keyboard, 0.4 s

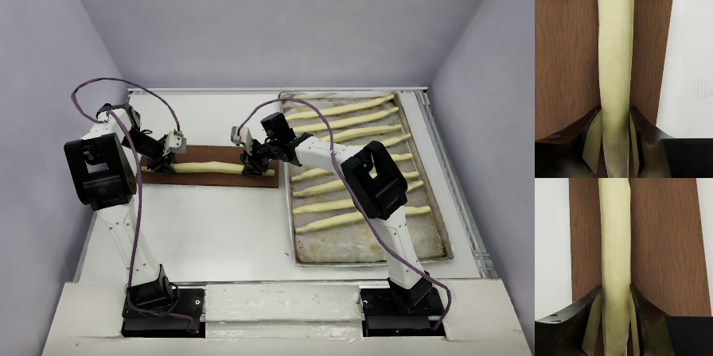R -68 817 505, -82 57 7, 9 0 100, 27. L -292 819 510, 64 77 3, 6 -2 -100, 27. Camera 859, 1 87 50, 100 -1 0

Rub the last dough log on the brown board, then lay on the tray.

R> d2 f1 w2 x15 L> d2 f1 w1 x15
